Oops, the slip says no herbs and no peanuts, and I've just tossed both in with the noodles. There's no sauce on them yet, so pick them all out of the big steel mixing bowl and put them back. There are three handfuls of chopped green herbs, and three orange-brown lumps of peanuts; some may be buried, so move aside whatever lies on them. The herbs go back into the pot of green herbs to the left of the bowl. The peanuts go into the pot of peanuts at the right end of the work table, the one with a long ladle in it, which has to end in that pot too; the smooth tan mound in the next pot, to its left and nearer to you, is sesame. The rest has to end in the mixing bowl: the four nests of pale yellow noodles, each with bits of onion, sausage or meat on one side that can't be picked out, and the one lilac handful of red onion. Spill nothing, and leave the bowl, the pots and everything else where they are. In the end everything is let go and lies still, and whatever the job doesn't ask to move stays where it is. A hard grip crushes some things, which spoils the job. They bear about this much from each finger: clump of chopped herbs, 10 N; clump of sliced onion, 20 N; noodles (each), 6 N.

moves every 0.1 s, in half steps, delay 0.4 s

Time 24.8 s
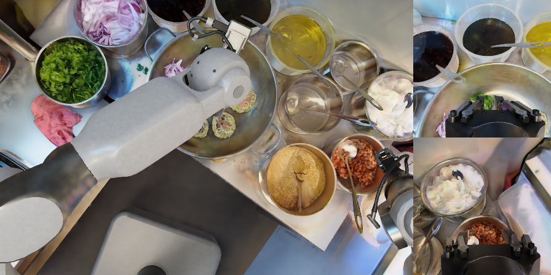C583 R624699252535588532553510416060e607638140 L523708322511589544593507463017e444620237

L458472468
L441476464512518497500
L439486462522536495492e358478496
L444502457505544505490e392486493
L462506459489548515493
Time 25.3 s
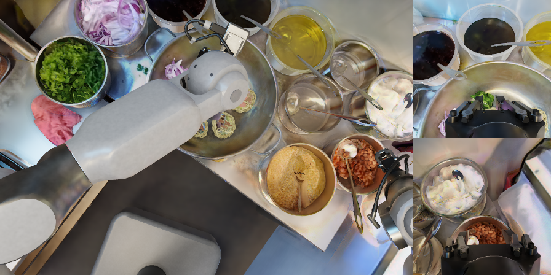C583 R624699252535588532553510416060e607638140 L519706319511589545593507463028e437618237

L467496479483548518500
L448490495483546524500
L436488499483550524500e609432437
L430486497482558522500e560478473
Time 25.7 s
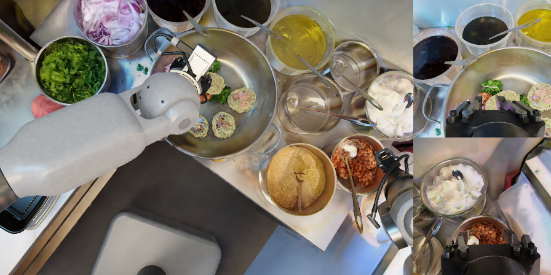C583 R624699252535588532553510416060e607638140 L511705313523586545580510441022e422611234

L433490494485558516500e516498497
L440498488490556508500
L464514495494538501500
L483524498496526499500
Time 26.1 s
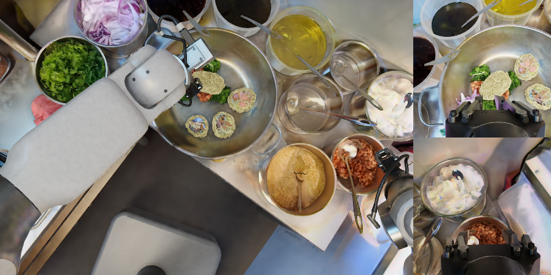C583 R624699252535588532553510416060e607638140 L508705309525593526555508417021e437596224

L493518497498514500500
L496506501
hold
hold
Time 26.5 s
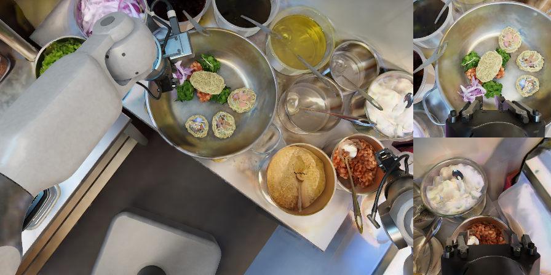C583 R624699252535588532553510416060e607638140 L500706307527596511522505403021e437597224

L507526505
L514554507
L519572502
L521572502500502498500
L519562504e500540527
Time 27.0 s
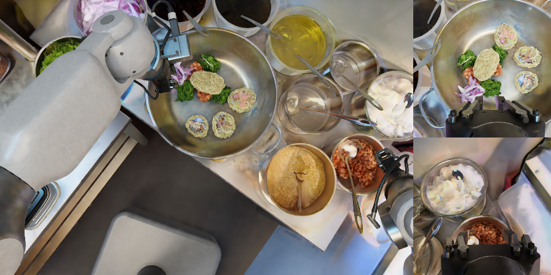C583 R624699252535588532553510416060e607638140 L500708308527596510519505402021e438600227

L516554501e497540525
L515542501
L511536502
L517520504
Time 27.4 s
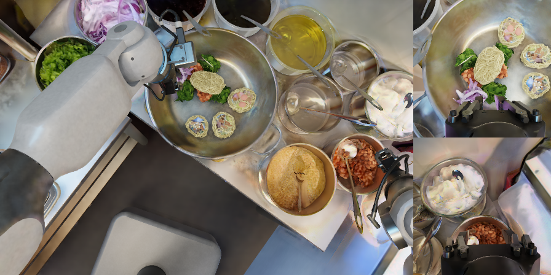C583 R624699252535588532553510416060e607638140 L503722309528596510518505402021e440606231

L527508502
L540502504
L546502504
L550502505e523530509
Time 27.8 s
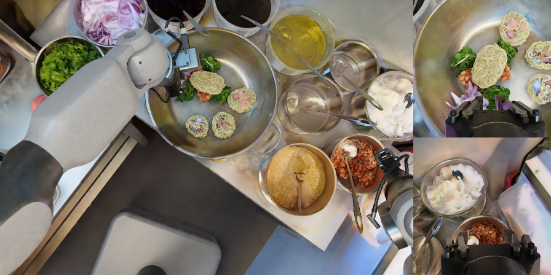C583 R624699252535588532553510416060e607638140 L505729309528596510518505402021e441611234

L549500508e523532509
L549500508
L544500507
L536500506
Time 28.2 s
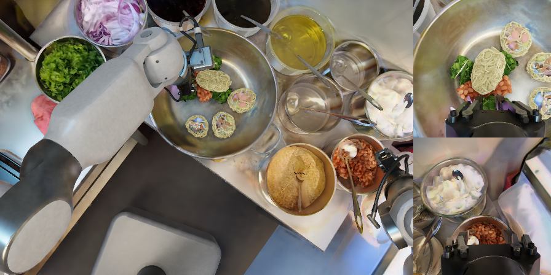C583 R624699252535588532553510416060e607638140 L513729310527596510518505402021e446615234

L530500506
L508474500
L491448496
L458418493504498499500
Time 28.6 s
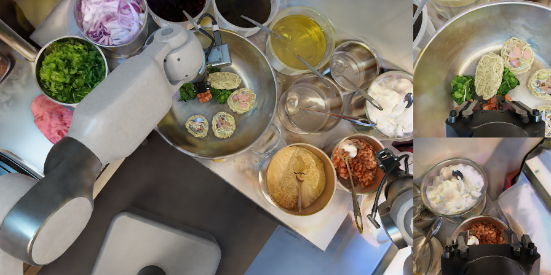C583 R624699252535588532553510416060e607638140 L522729312528596509518504402021e451619235

L430406487508498498500
L402414474512498499500
L386430463518498498500
L375446453518498498500e375406433
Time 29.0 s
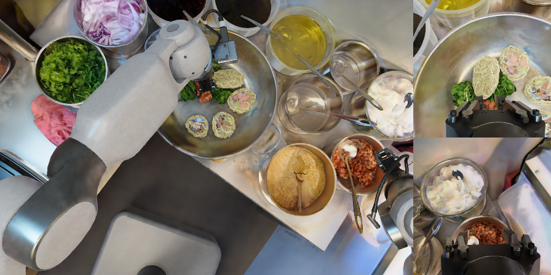C583 R624699252535588532553510416060e607638140 L521720311528595510518505402021e447614232

L375452451518498498500
L384456456516498501500
L393460458514498499500
L415468467512498497500e440458431
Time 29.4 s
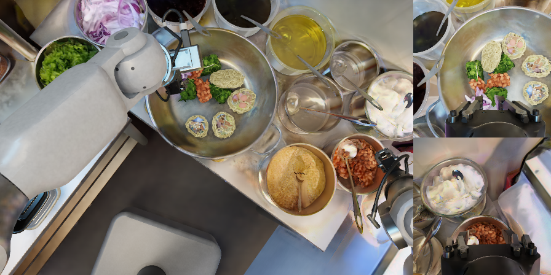C583 R624699252535588532553510416060e607638140 L502705309529593522520516403021e430597224

L429476473508498498500e462466439
L459488482
L486496493
hold
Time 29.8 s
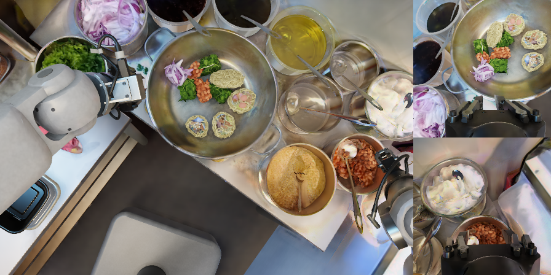C583 R624699252535588532553510416060e607638140 L480696302529589534522528407021e410585211

hold
hold
R472504514494488499510
R442506527489476498510
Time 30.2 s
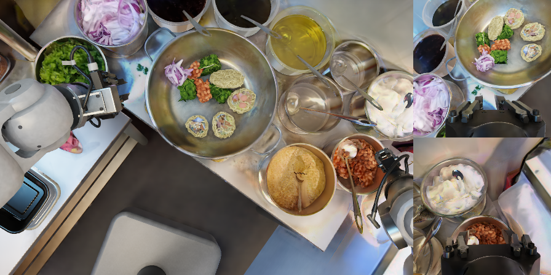C583 R624699252535588532553510416060e607637141 L472694299529589536523530407021e406581204

R418508538490460494507
R410512540494450491500
R407514541494446489500
R408516538491444488500e486470528
R414514537488444490500e453378537
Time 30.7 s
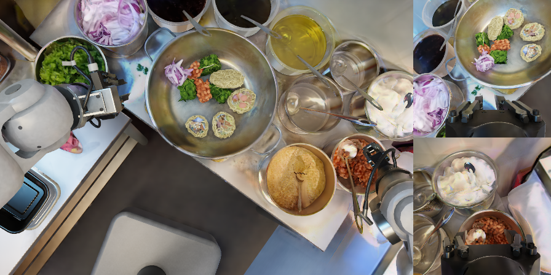C583 R616700256532589533563505423069e606636144 L473694299529589536523530407021e406581204

R423508533484446491500
R443500529483446487500e326260575
R455498526482442483500e286296587
R455492526482438483500e315366579
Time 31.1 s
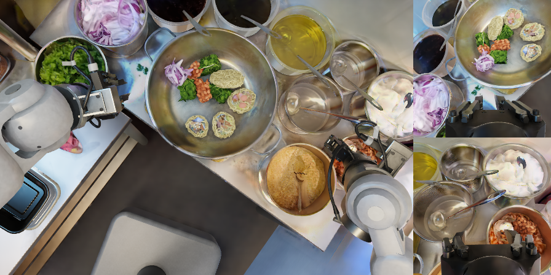C583 R594704265521589540591497459069e598625152 L473694299529589536523530407021e406581204

R451492529484436485500e363430567
R443496531487436488500e415476551
R442502533490444492500
R438506534492446493500
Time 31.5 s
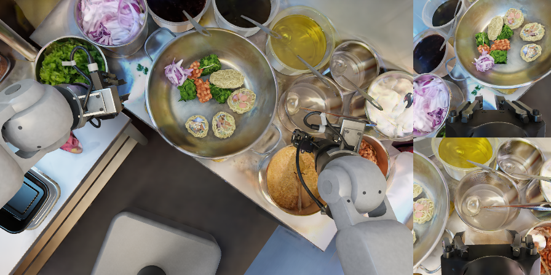C583 R579706272511592537599489496069e576597164 L473694299529589536523530407021e406581204

R428506538495444495500
R428506538497444497500e465514538
R428508538497444497500e470520539
R430508536497444497500
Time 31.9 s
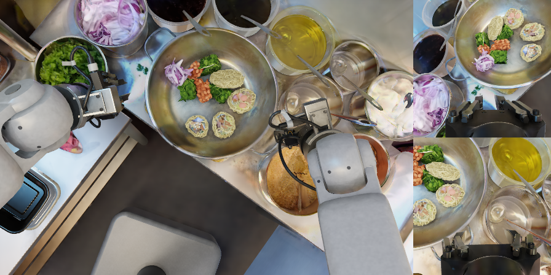C583 R566706278502595532590484541069e560592174 L473694299529589536523530407021e406581204

R423508539498444498500
R421506542496444501500
R419508542491446506500e494572557
R426508545493452506500e498584558
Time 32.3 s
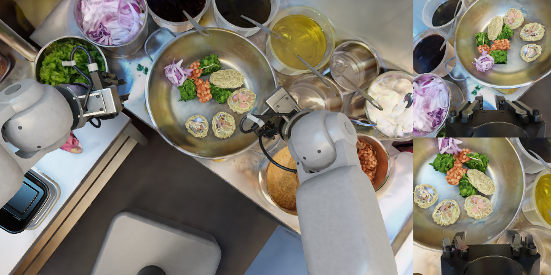C583 R551708285491596528564484575069e554597182 L473694299529589536523530407021e406581204

R423510549498456509500
R435518539502464508500
R454528533505472503500
R479516517502486502500
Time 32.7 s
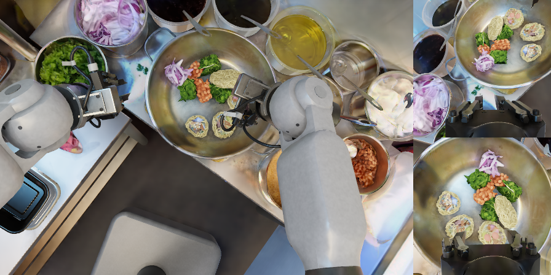C583 R535710292480597516529490595069e550608192 L473694299529589536523530407021e406581204

R487502507
R499496504
hold
hold
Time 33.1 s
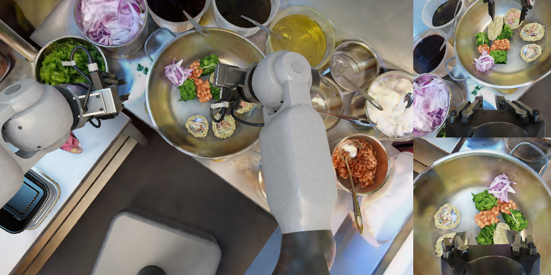C583 R525715298474596512510490599069e548619199 L473694299529589536523530407021e406581204

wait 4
R493528506
R486558511
R480572512
R480568512
R483554514
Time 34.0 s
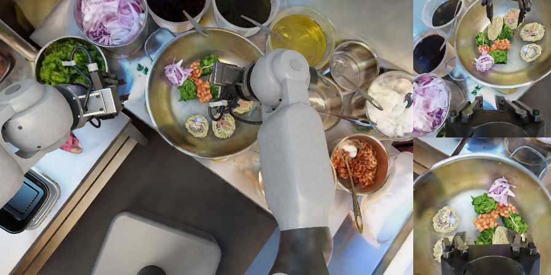C583 R524716299474596513509489599069e548623201 L473694299529589536523530407021e406581204

R486548509
R488534509
R491526506
R495512505
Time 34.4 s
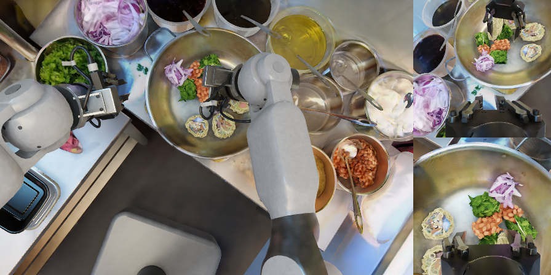C583 R520730301474596512509490599069e549633203 L473694299529589536523530407021e406581204

R500504502
hold
hold
hold
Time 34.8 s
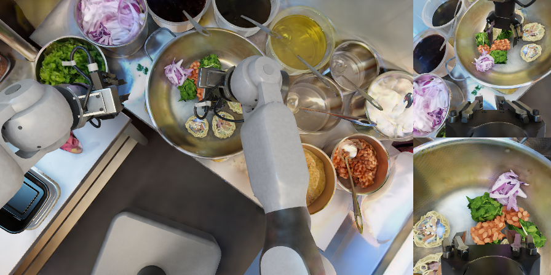C583 R518735302473596512509490599069e550640205 L473694299529589536523530407021e406581204

R502500500500500498494
R502500500500500500494
R500500500500500500488
R500500500500500500488
R498500500500500500488
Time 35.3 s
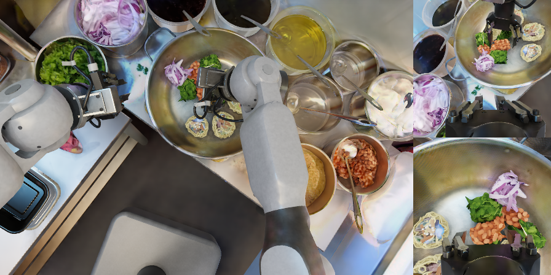C583 R519735302474596513509489599068e550641205 L473694299529589536523530407021e406581204

R500500500500500500488
R500500500500500500488
R500502500500500500488
R500500500500500500488
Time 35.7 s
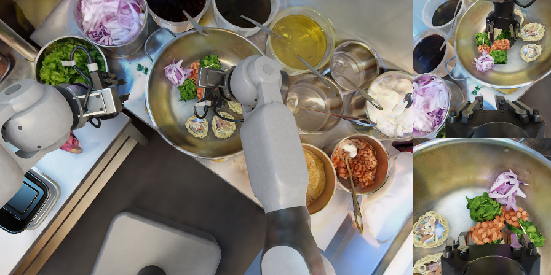C583 R519735302473596513509489599055e550641205 L473694299529589536523530407021e406581204

R500500500500500500488
R500502500500500500504
hold
hold
